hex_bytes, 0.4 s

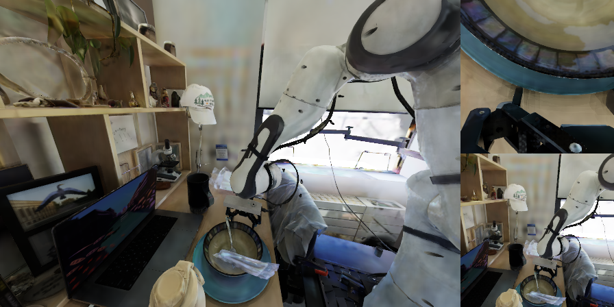R 69 493 501, -3 100 -8, -94 0 33, 88. Camera 504, 1 30 95, 100 -3 0

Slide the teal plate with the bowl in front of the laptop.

7EE7FE7CE800800800004
